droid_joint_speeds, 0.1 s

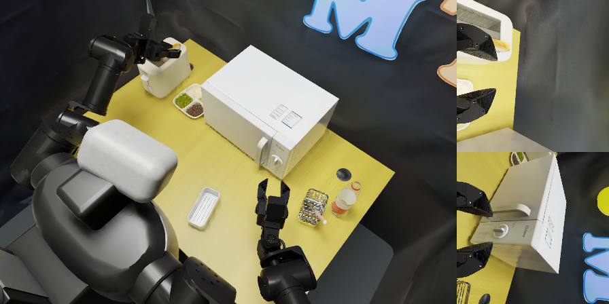R joints -35 -77 74 -131 -60 -5 -25, 445 -135 229, 80 50 -34, 53 -85 0, 41. L joints -30 34 14 -88 13 65 -21, 636 529 252, 83 5 -56, 5 -100 -1, 44. Camera 16 -332 1194, 37 34 -86, 67 -74 -1

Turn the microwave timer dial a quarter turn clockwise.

[0.00, 0.00, 0.00, 0.00, 0.00, 0.00, 0.00, 0.56, -0.13, 0.04, 0.10, 0.37, -0.62, -0.10, -0.61, 0.52]
